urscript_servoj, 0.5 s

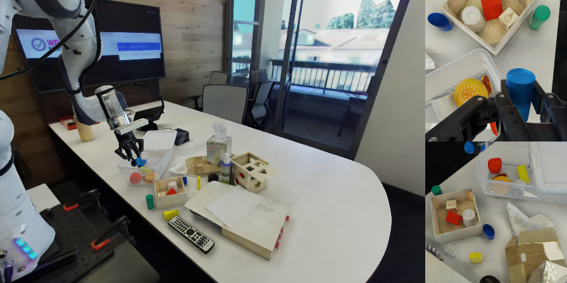R joints 17 28 12 -130 -45 142 -26, 442 193 162, 7 -36 -93, -100 -5 -6, 29. Camera 35 -595 647, 70 58 -43, 64 -77 -1
servoj([0.2949, 0.4957, 0.2045, -2.2678, -0.7852, 2.4849, -0.4543])
rq_move(170)

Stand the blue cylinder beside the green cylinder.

servoj([0.4941, 0.4792, 0.0988, -2.4051, -1.1568, 2.2535, -0.2235])
rq_move(254)
